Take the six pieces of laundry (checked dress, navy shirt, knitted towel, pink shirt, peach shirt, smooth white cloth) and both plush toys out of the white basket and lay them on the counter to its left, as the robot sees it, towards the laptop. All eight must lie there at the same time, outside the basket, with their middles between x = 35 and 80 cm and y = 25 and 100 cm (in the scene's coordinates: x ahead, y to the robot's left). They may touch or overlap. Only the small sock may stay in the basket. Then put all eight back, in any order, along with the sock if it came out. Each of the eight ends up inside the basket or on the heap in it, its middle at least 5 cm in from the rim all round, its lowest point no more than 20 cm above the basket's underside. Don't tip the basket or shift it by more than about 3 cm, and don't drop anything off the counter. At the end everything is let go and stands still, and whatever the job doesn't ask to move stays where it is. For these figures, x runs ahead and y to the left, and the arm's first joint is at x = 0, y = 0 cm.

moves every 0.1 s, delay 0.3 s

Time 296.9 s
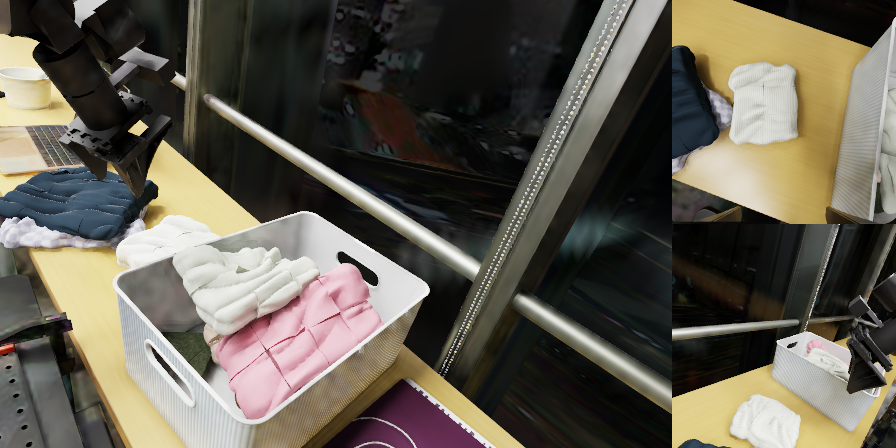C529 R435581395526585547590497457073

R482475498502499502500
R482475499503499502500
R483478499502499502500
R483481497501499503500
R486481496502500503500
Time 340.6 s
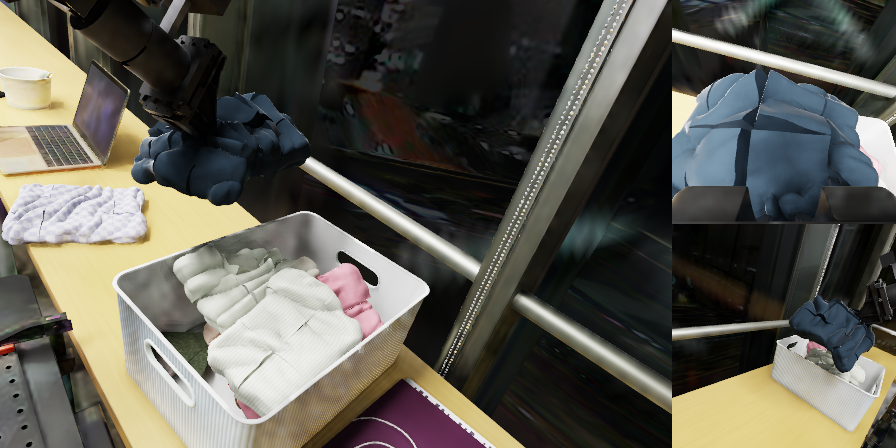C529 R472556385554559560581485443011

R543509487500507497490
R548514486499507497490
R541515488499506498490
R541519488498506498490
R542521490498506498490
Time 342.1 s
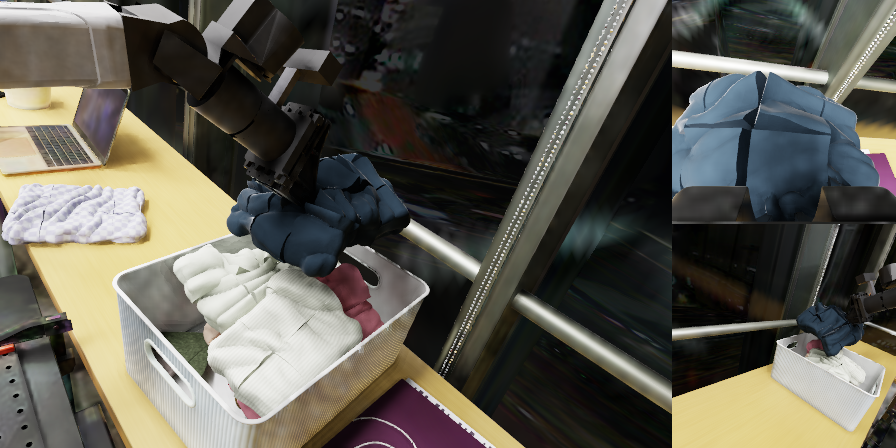C529 R506569373567559546566481427011

R514539498496501504490
R510536497496501504490
R509532496496500504490
R508529496496500504490
R507529496496500504490
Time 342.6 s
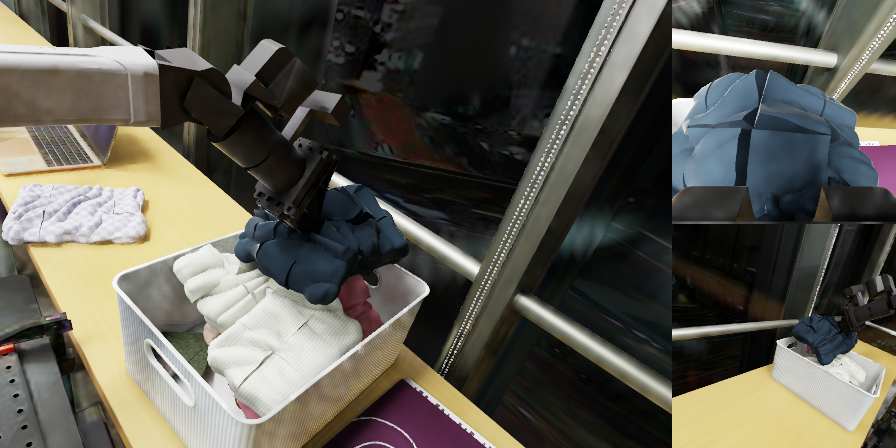C529 R509579374564563543566482428011

R504531494496500505490
R503533493495500506490
R502536493495500506490
R502537493495500506490
R502535494495500506490
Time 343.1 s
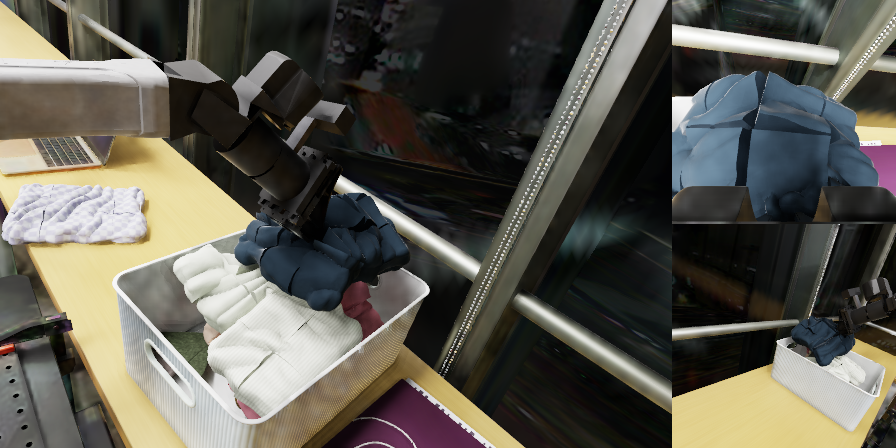C529 R511580375565563543566482427011

R501535494495500506490
R501535494495500506490
R501534494495500506490
R501534494495500506490
R501532494495500506490
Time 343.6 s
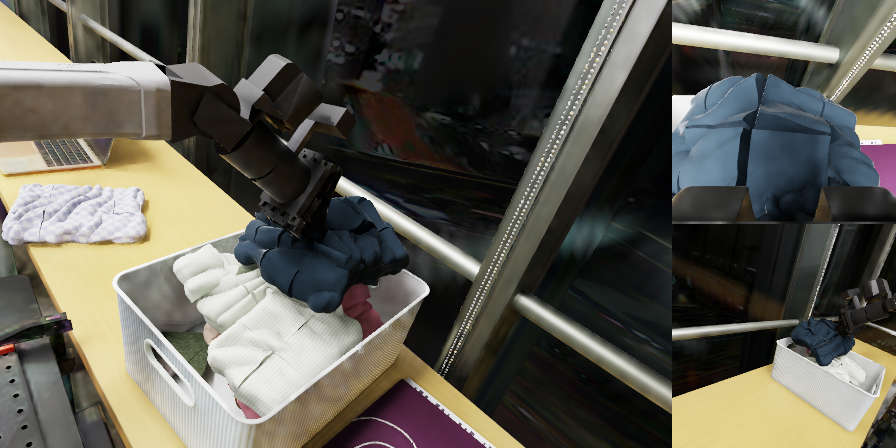C529 R511581375565563543566482427011

R499524496496500505490
R497512498498499503490
R496505498
R496505499
R496505499
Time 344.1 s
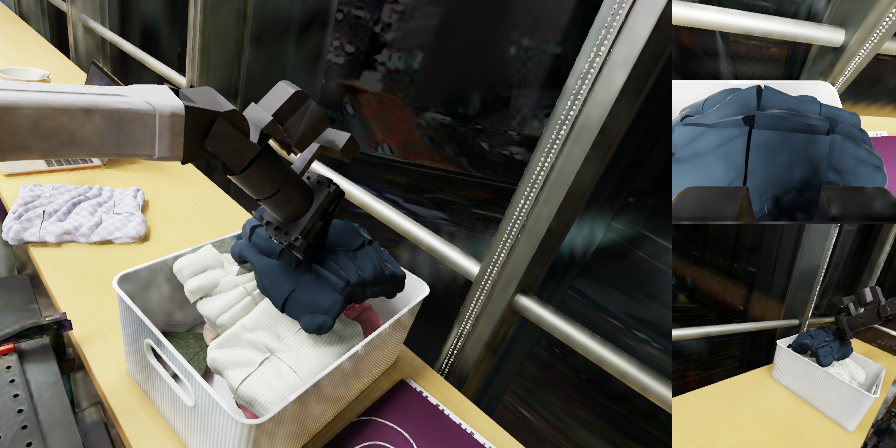C529 R512588374563567541566482427011

R496505499
R496505499
R497505498
R497505498
R497504498
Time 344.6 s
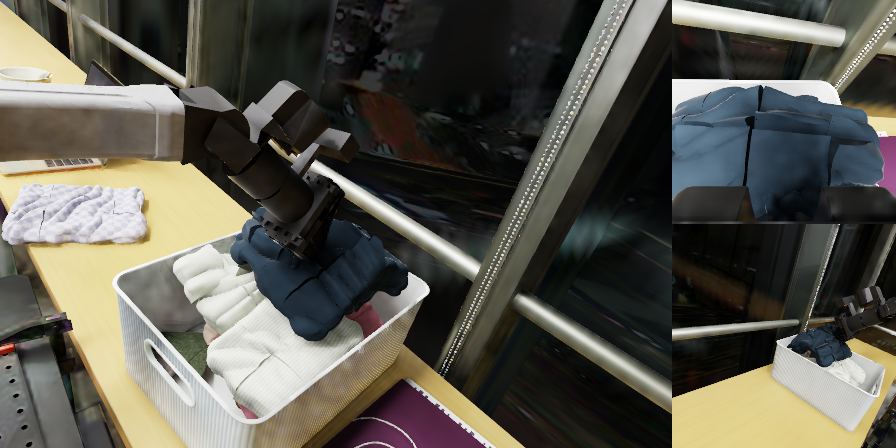C529 R512588373563567541567482428011

R497504498
R497504498
R497504499
R497503499
R498502499
R498502499
R498501500
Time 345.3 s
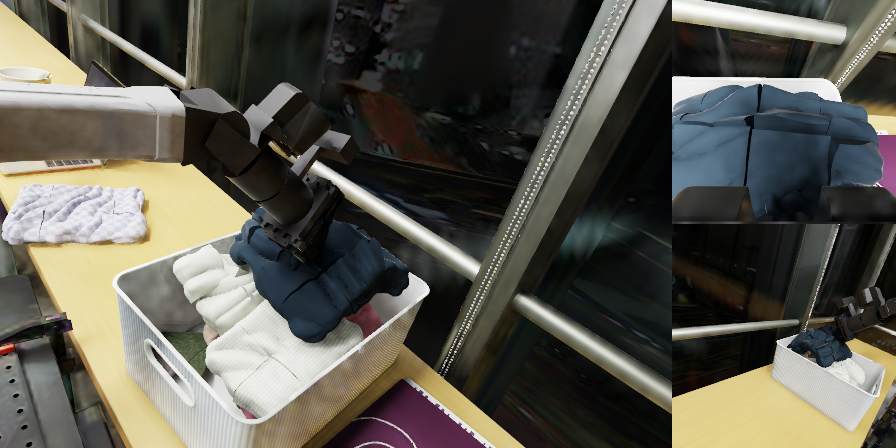C529 R512589373562567540567482428011

R498501500
R498501500
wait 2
R499500500500500500524
R499500500500500500524
R499500500500500500522
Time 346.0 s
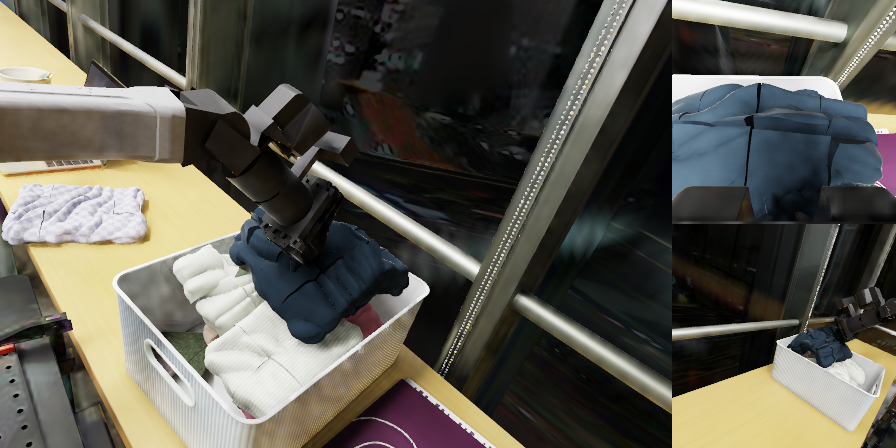C529 R512589373562568540567482428011

R499498502
R501493503
R503491504502500497500
R503491503502501497500
R496483498502501497500
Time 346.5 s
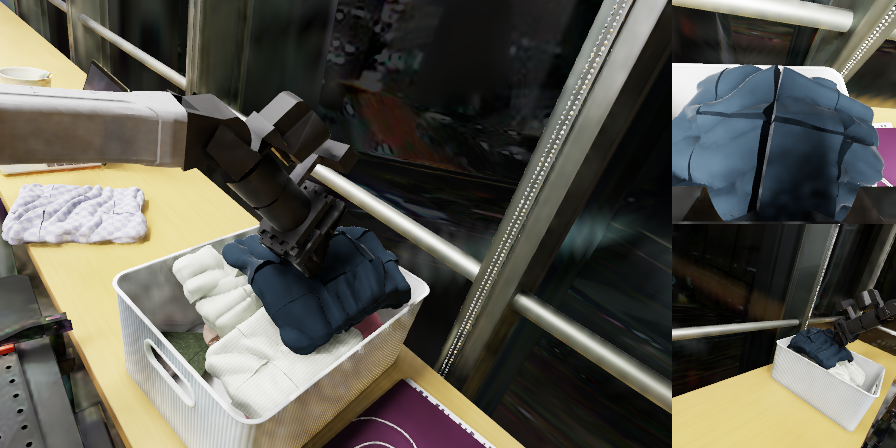C529 R511591372560570539568482428036

R489476493502501497500
R480465486501501497500
R474455482502501497500
R469447488503501498500
R466441495504500498500
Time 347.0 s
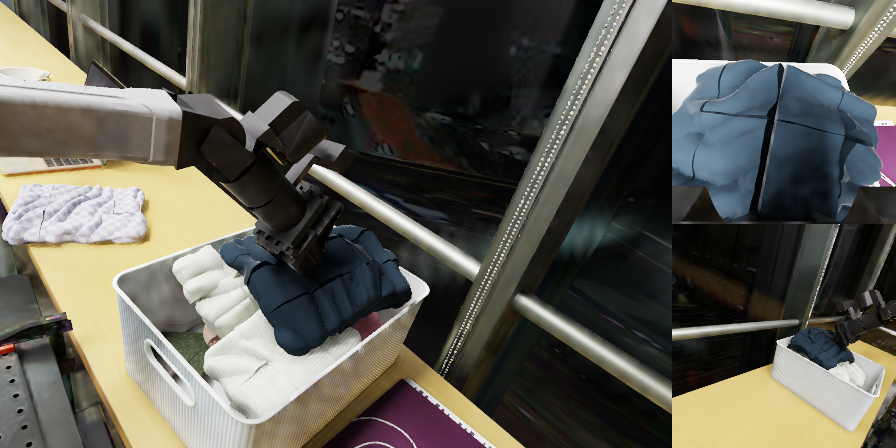C529 R507591370558572539568483429036

R464444505505500500500
R460454514505499503500
R458463519504499505500
R472469515504501503500
R473468515505500501500
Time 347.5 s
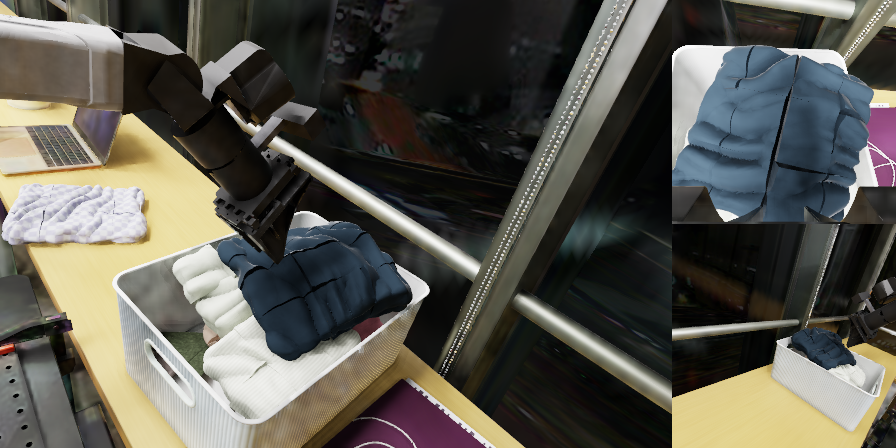C529 R492580367553576538570486430036

R472469516506498499500
R466469518506497499500
R474467514507498497500
R471469518507496497508
R469473519507495497508
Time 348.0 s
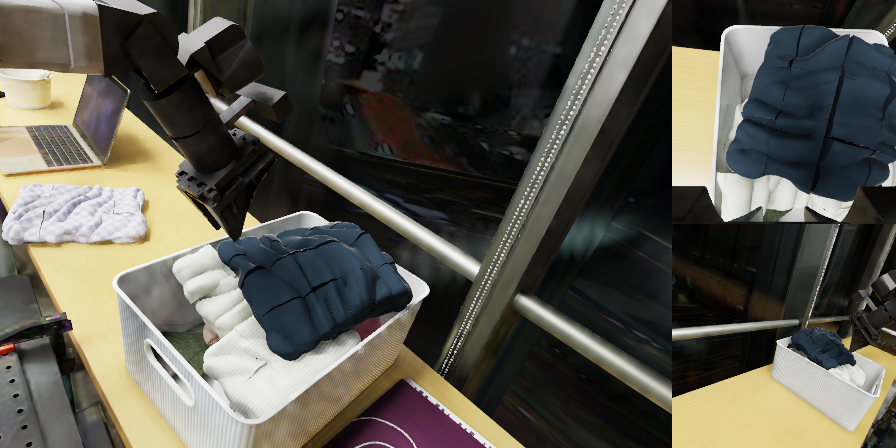C529 R478579372543582537574491433036

R464478520507493498505
R473478517507495497500
R473476520508494497504
R472475521509494496505
R466476523508493497500
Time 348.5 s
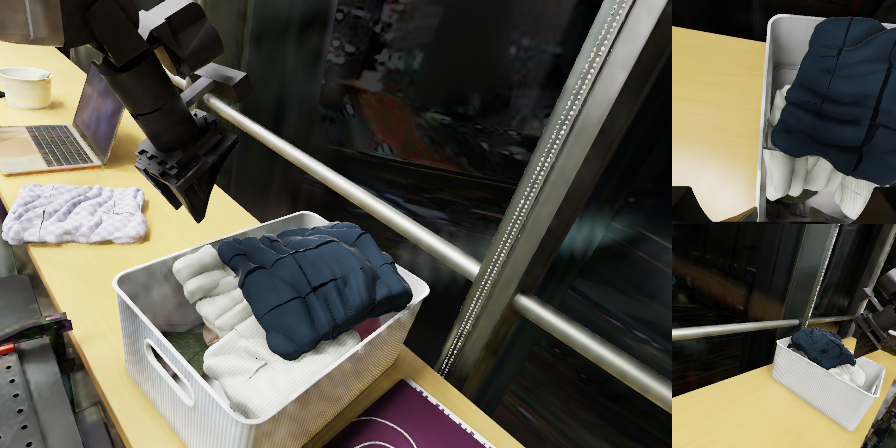C529 R464578376537584539580493441044

R476475520509495496500
R475474524510495496505
R472476522509494497505
R467477524509493497500
R476477520509495497500
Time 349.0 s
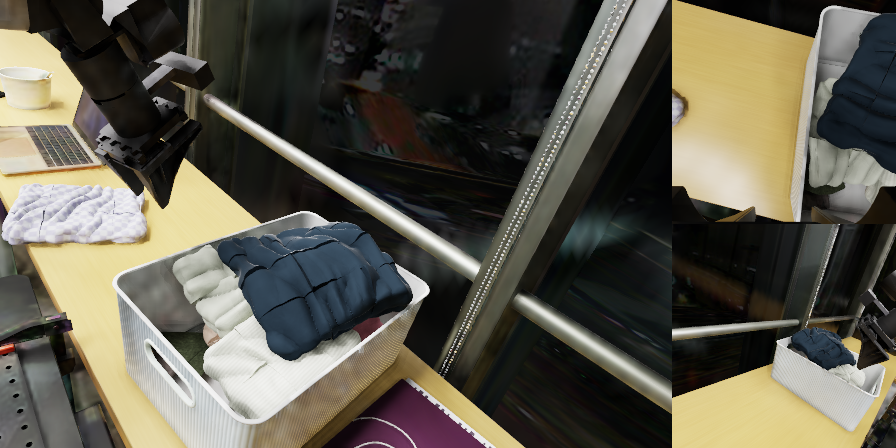C529 R450578382531585542586494449050

R472477521509495497500
R471477522509495498500
R465478523509494498500
R475478519509496498500
R471478520509495498509
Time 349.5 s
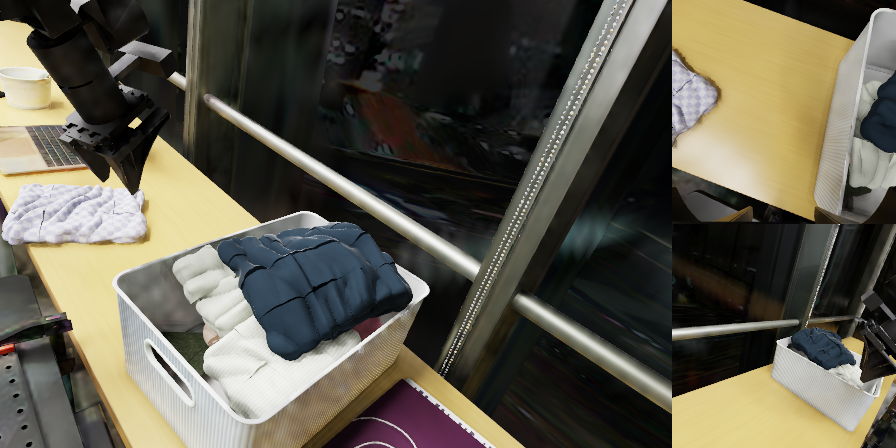C529 R438578387525586544590495457053

R470478521509495498509
R465479522508494499505
R474479518508496499500
R472479519508495499500
R470479520508495499500
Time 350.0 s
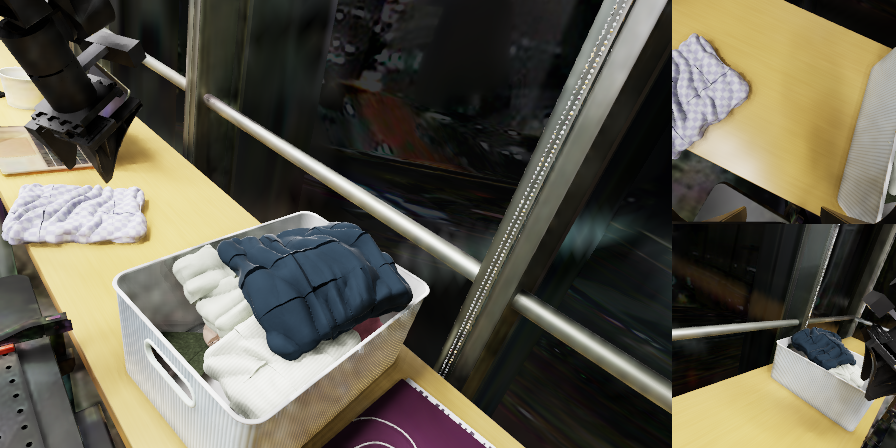C529 R424578393519587546594497467064

R465479523508494500500
R474479521508496499500
R474479523508496499508
R478480524508497500508
R480482525508497500505
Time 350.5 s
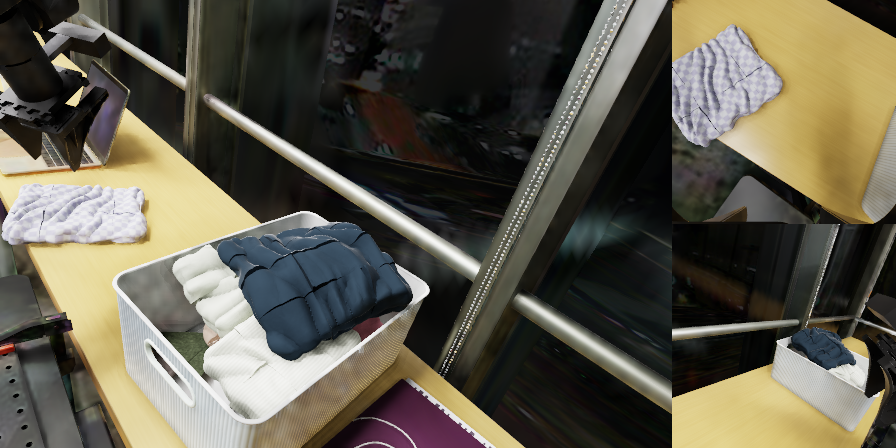C529 R410578396513588546597498477063

R482487524507498500500
R484492522506498500500
R486494520505498500500
R491492520505499500500
R493490520506500500500
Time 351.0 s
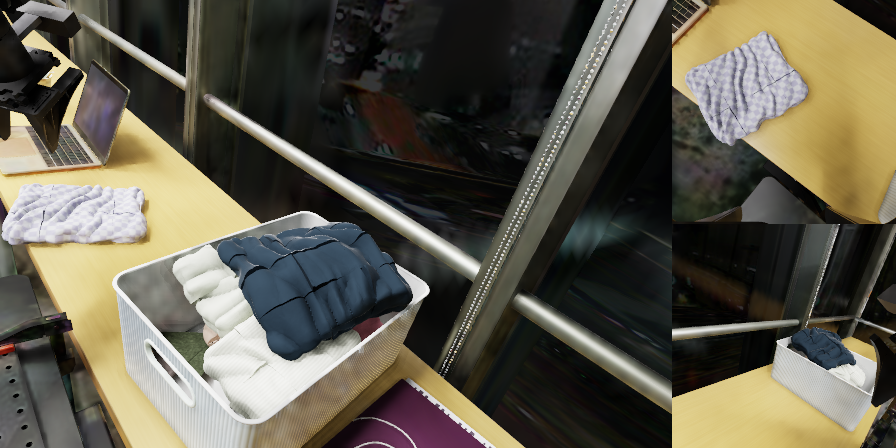C529 R401576400509587549599499484072

R493490520507500500500
R492490519506500500500
R492491519506500500500
R493491520506500500500
R496491517506500500500
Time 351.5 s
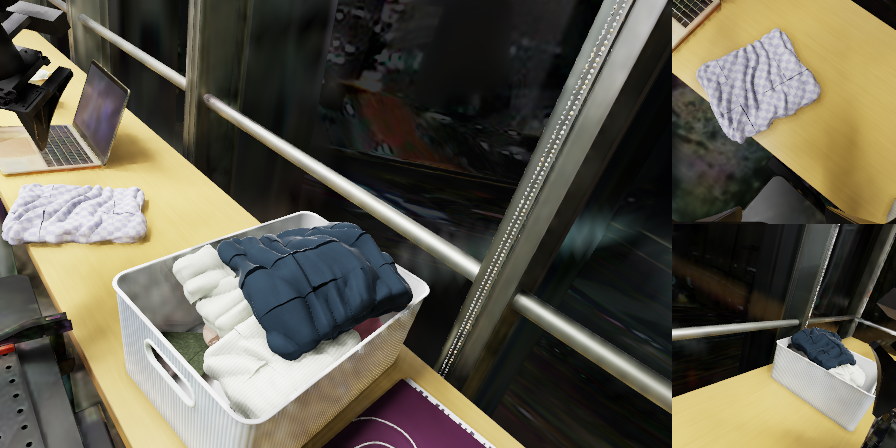C529 R397576401507588548599499486072

R499491517507501500500
R500491516507501500500
R501490516507501500500
R501491516507501500500
R501491516507501500500
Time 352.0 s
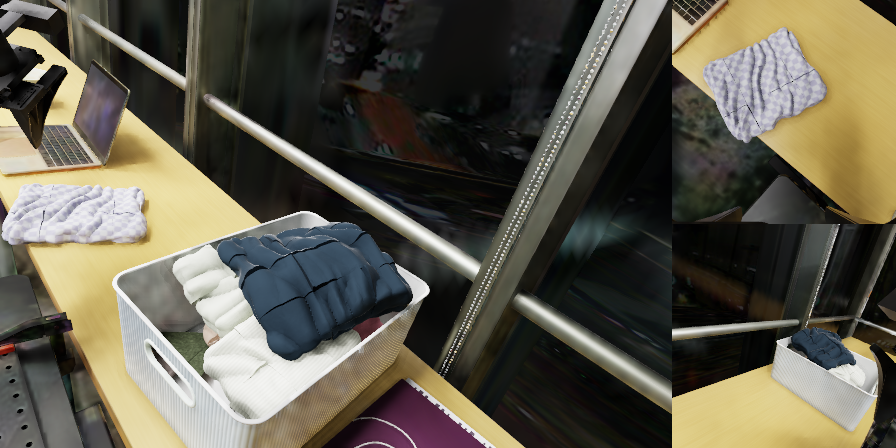C529 R395576402506588547599500488072

R500491516507501500500
R501493514506501500500
R500495512505501500500
R500497509504500499500
R500498506
R500499504
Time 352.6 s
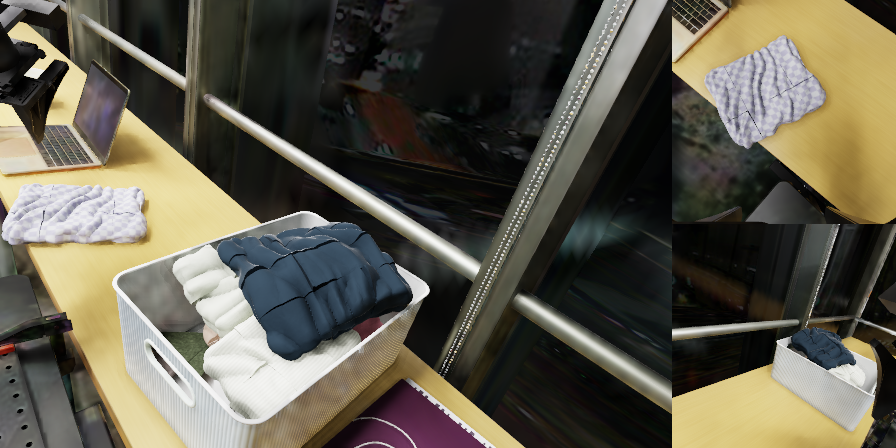C529 R395574404507586550599500486072

hold
hold
hold
R501501498
hold
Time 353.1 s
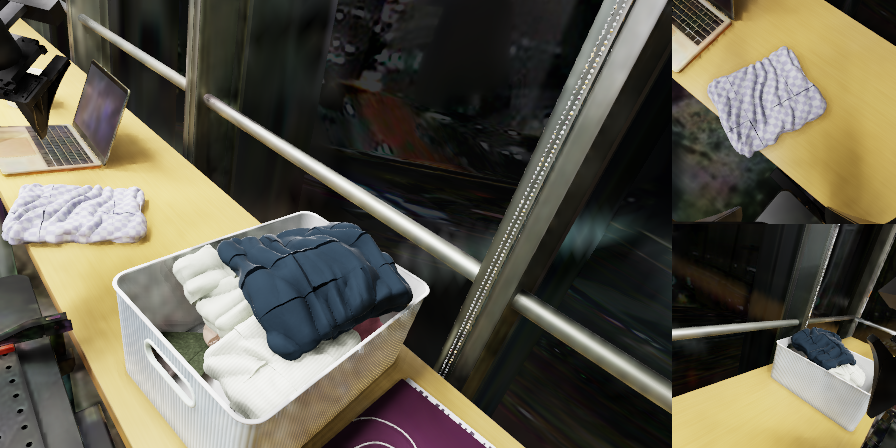C529 R395574406507584553599500487072

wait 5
R500511509501498499500
R501522520502495498500
R501525522502495498500
R501534526502493498500
R501537528503492498500
R501536533505491497500
R499526526504493498500
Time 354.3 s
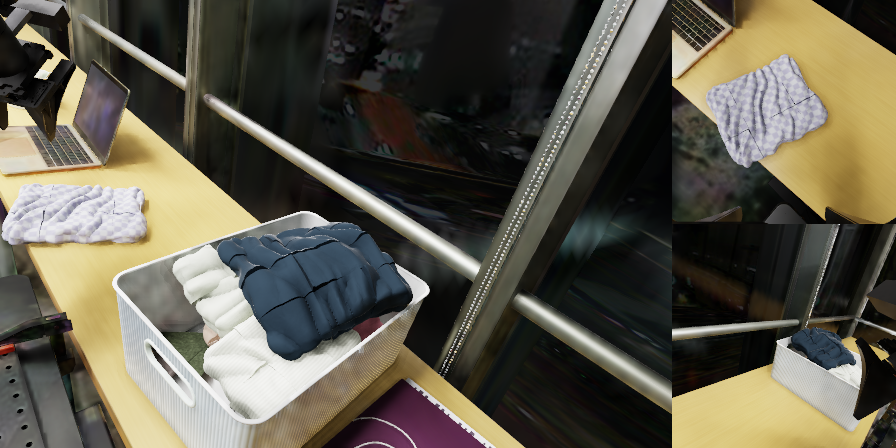C529 R395579412507583555599499489072

R499526527505492498500
R498527528506491498500
R498532533506490498500
R498528524504492499500
R498531525503492499500
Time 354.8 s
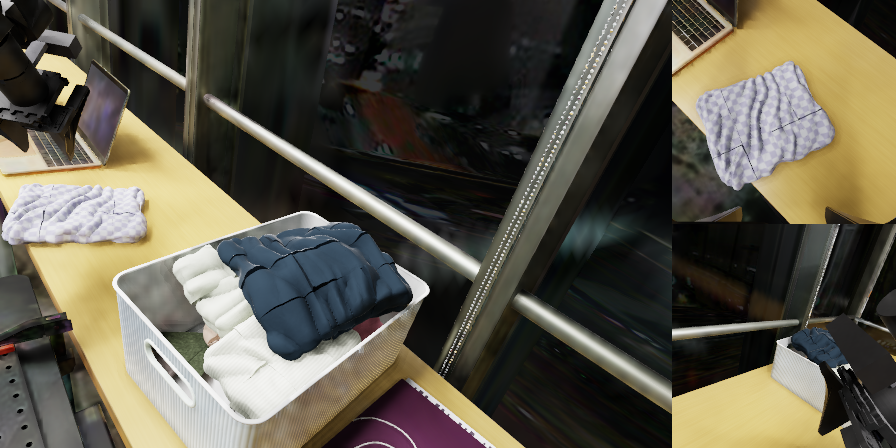C529 R396589422506580560600496496072

R498527528505491498500
R498529535507490497500
R498520528506492498500
R498516531507492498500
R499512535509492498500
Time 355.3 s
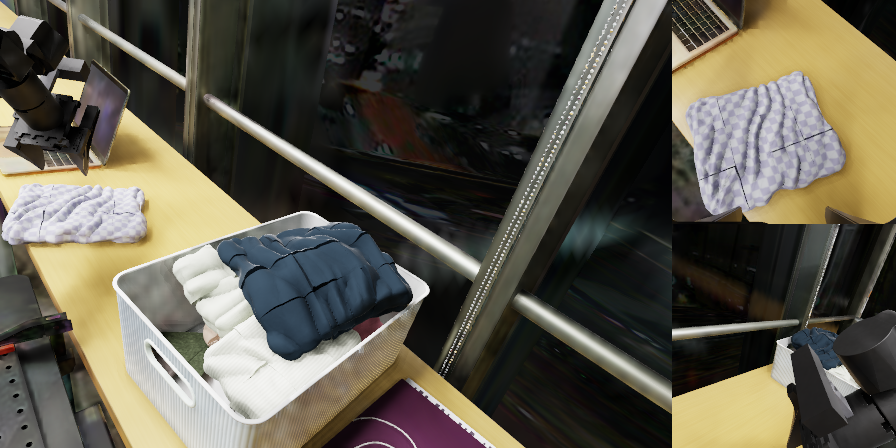C529 R397603431503578562600494503072

R500514542511491497500
R499512531509492498500
R498518528507492498500
R498521529507491498500
R499523536508491498500
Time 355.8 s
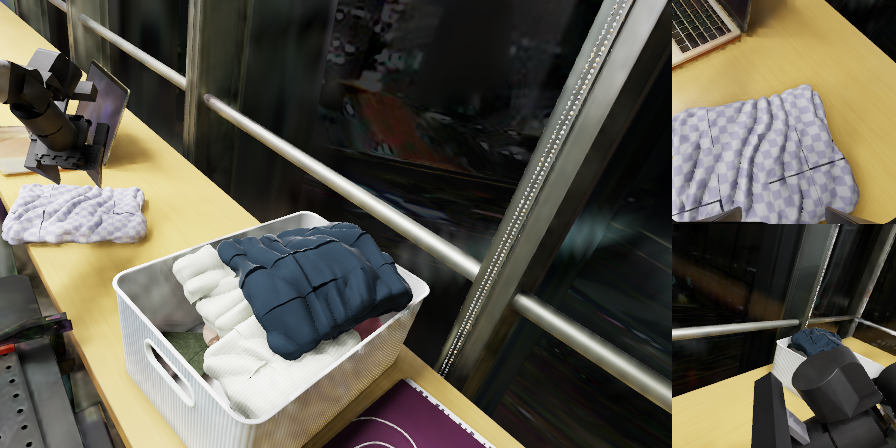C529 R397613441500574567599490510072

R498531531506492498500
R498536524504493498500
R497526515503495499500
R497521511502496500500
R497516511503496500500
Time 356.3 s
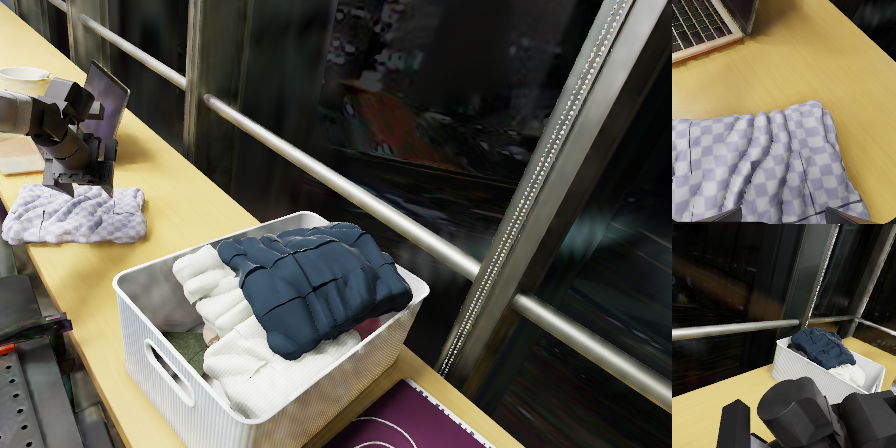C529 R398626451497571570598488516072

R497510512504497500500
R497510509504497500500
R497513507503497500500
R497517505502497500500
R496521502
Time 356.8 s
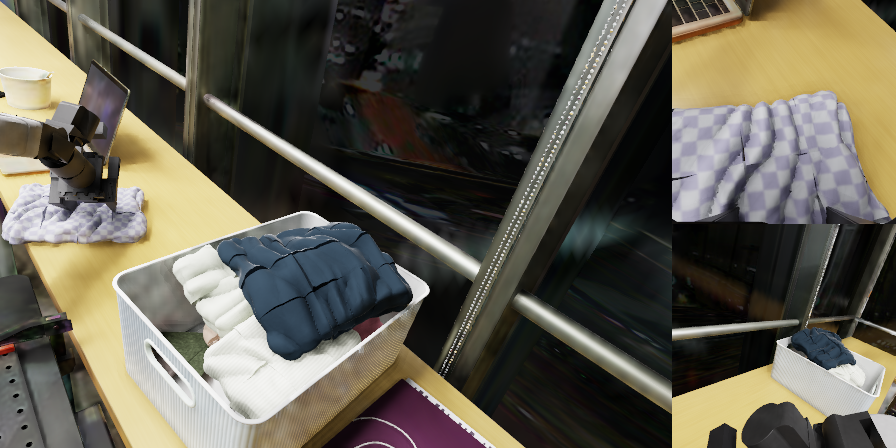C529 R398633452497571570598487517072

R496525500
R496525499499498501460
R496525497497498501460
R496523495496498501460
R499518494497499500460
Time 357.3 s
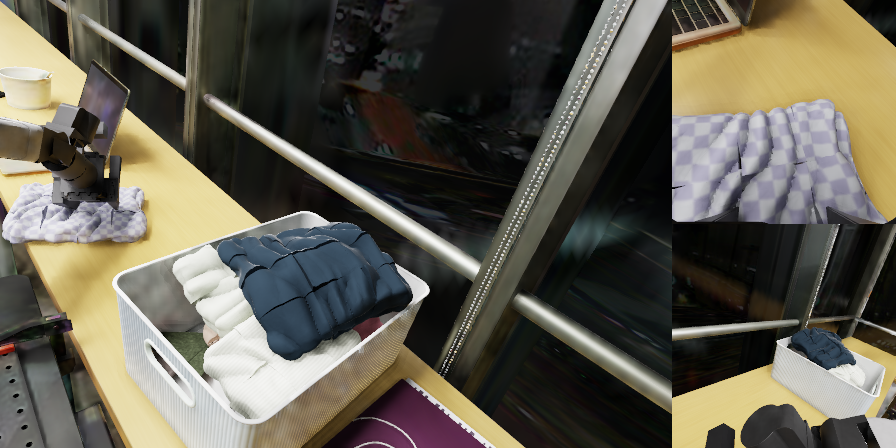C529 R398633455497567574597486517058

R499517494497499500460
R500518494497499500460
R500510493497499500490
R500502491497499500490
R500488487496499500490
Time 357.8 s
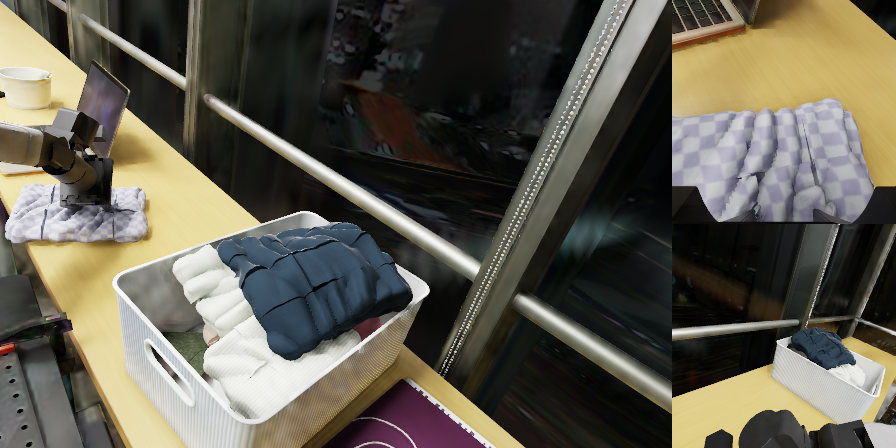C529 R397635455496568574597486518041

R500475484496499500490
R500463481495499500490
R500452479495500500490
R499446481496500500490
R500440485
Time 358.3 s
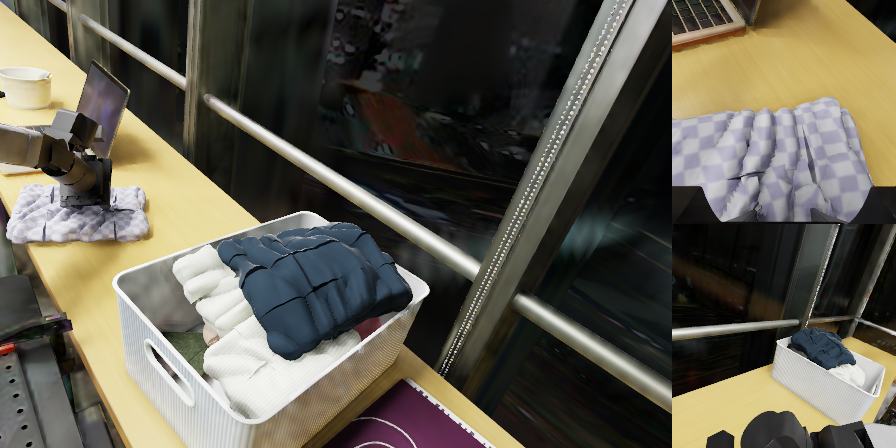C529 R397635454495568574597486519038

R501444491
R501450495
R501456496
R501458497
R502458497503500500490
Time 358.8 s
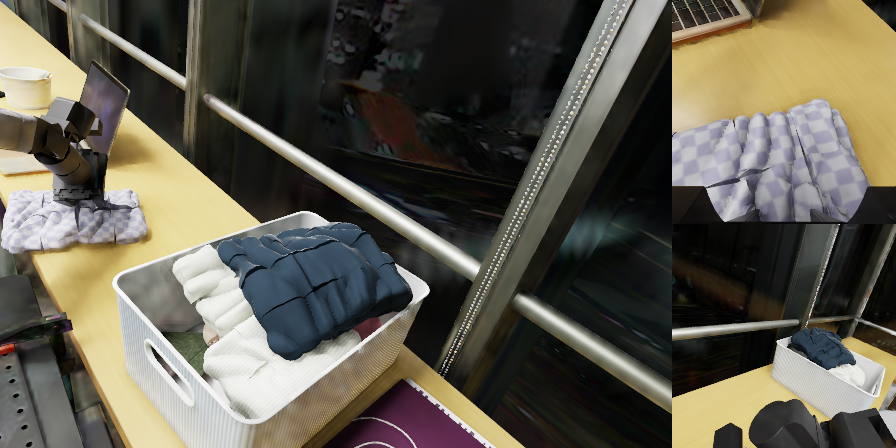C529 R396630450495572570597488520036

R501457498503500499490
R501458500504499499490
R501461503505500499490
R501469505506500499490
R501480505504500500490
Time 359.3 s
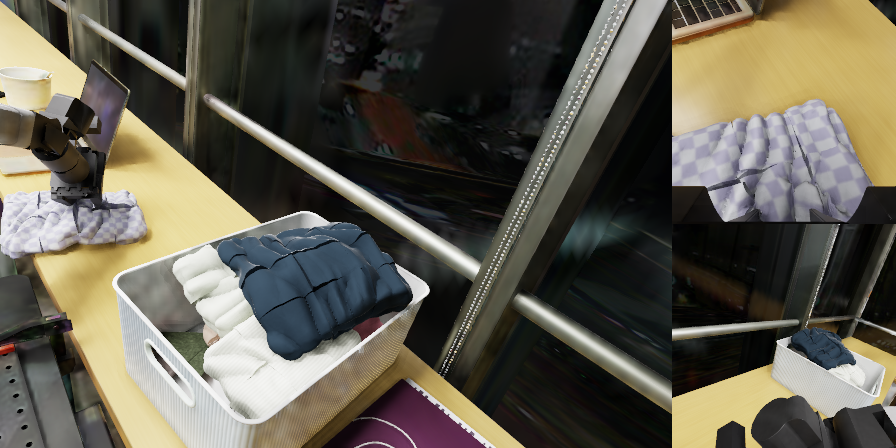C529 R396627448495573568597489520036

R501493504
R501502503
R501503503
R501503503
R501503503
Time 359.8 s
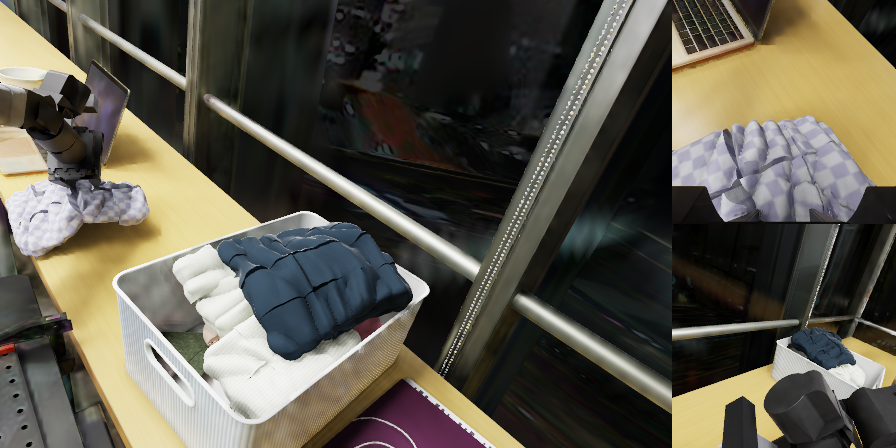C529 R396619449495570571597487520036

R501503503
R501503502
R501505501
R500507500
R501507500
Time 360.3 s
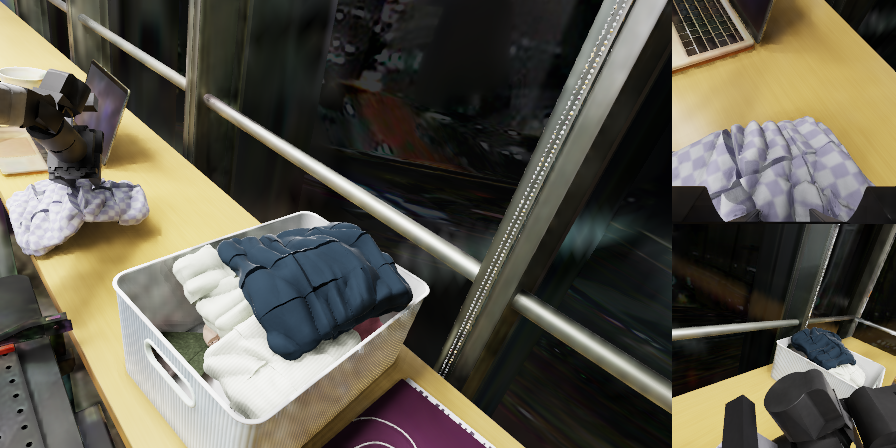C529 R396618449495570572597487520036

R501507500
R501507500
R501508499
R501507498
R500506498
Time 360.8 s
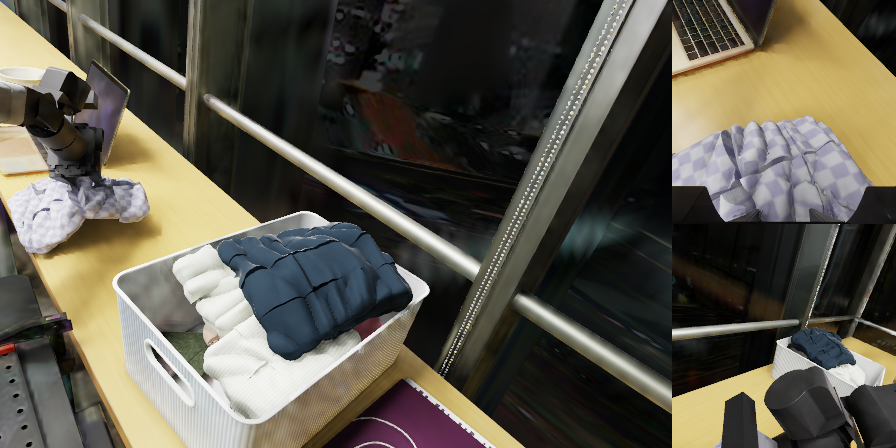C529 R396617450495569572597487520036

R500504499
R500504499
R499503499
R499503499
hold
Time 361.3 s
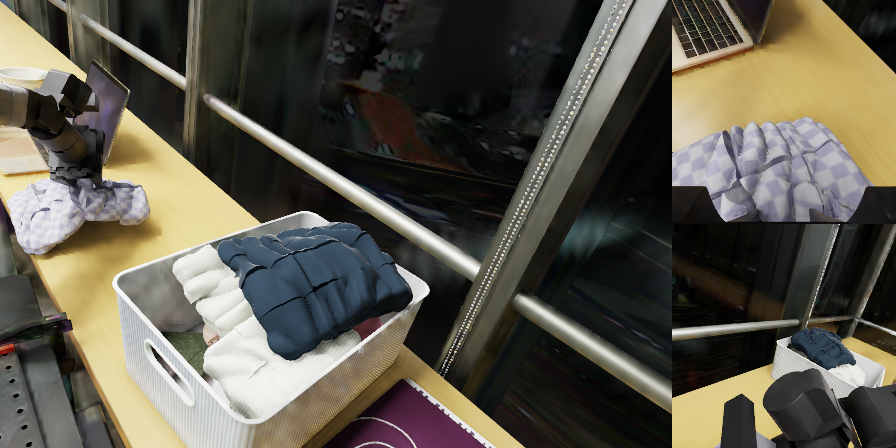C529 R396618449495570571597487520036

hold
R504488493501501500490
R508474487502503500490
R514451479504506500490
R519416479509508500490
R517407493513507499490
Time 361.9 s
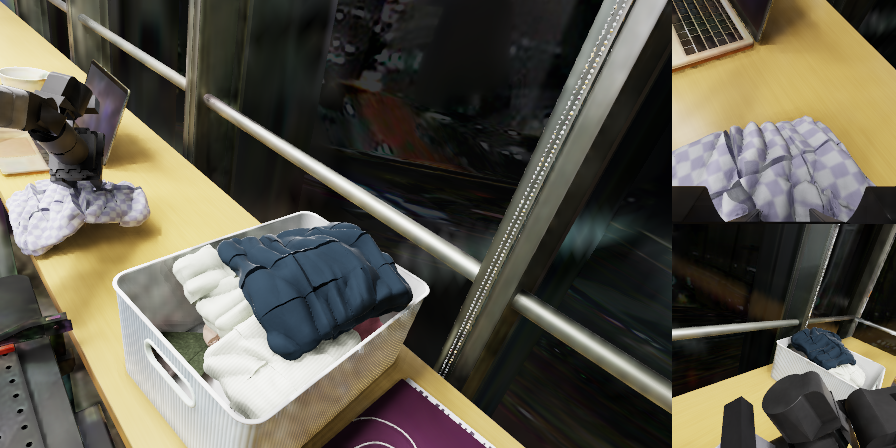C529 R396623447495572569597488520036

R513414503514505498490
R514419495512507499490
R515423483509508500490
R519413473508510500490
R517422477507509500490
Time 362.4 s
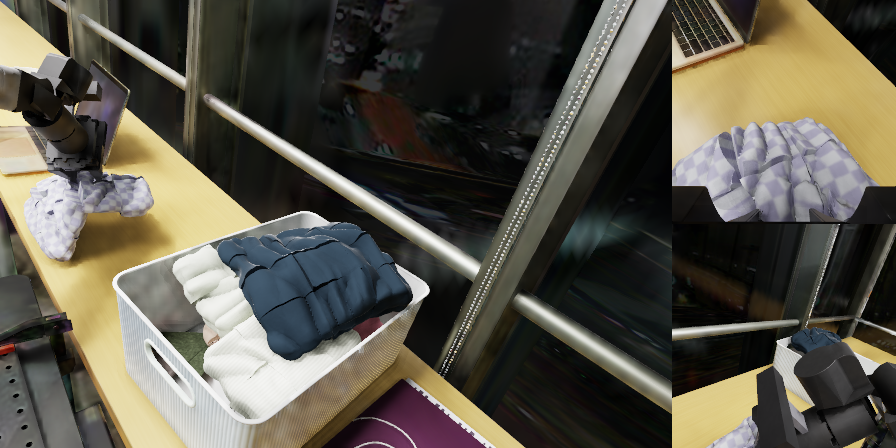C529 R401607442498569572598488515036

R518416475508510499490
R517417471507510500490
R518415464506511500490
R515428471505509500490
R522423468506512499490
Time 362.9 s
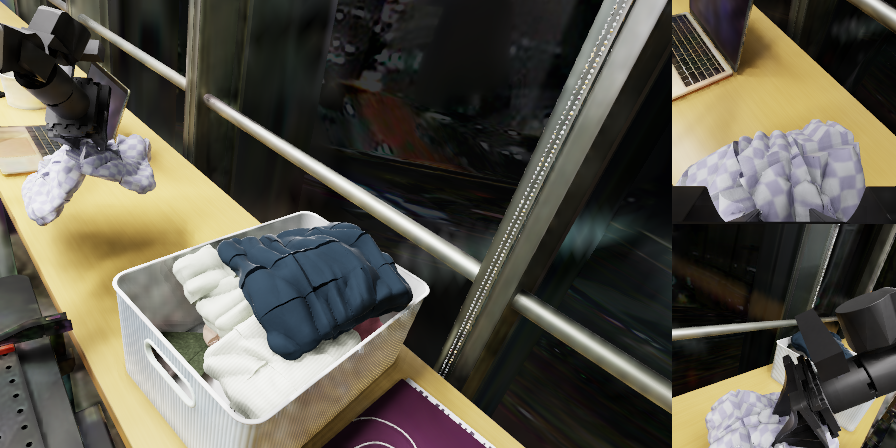C529 R407588436502564576599488508036

R527418464507513499490
R521431468506511499490
R523434466507512498490
R525439465507513498490
R527444462506514498490
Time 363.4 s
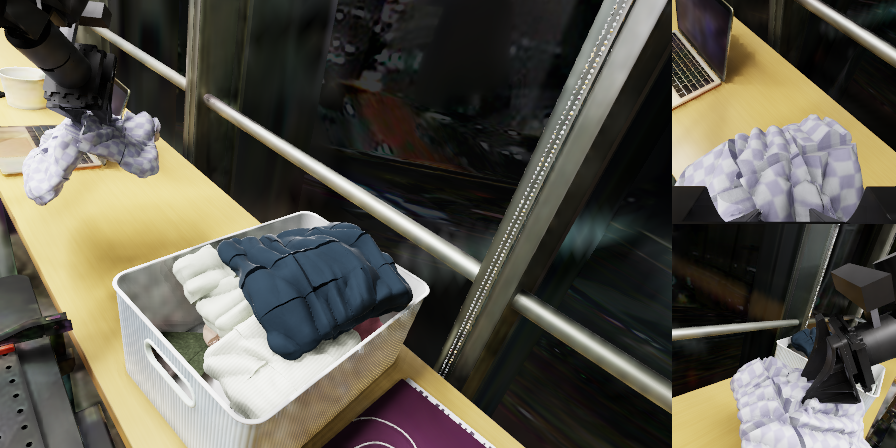C529 R415572427508564577599489498035

R523451466505512499490
R526457465504513498490
R528462463504513499490
R532464460503514499490
R526466463503513498490
